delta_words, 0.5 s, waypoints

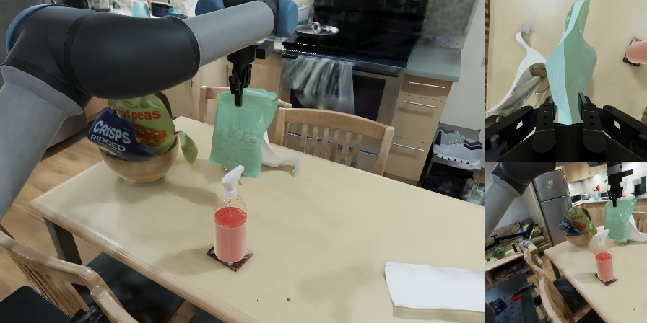R -1 395 952, -1 100 0, -31 -1 -95, 29. Camera 719, 1 54 84, 100 -1 0

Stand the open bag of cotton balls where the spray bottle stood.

R right 10 up 15 near 10 cw 2 close 10
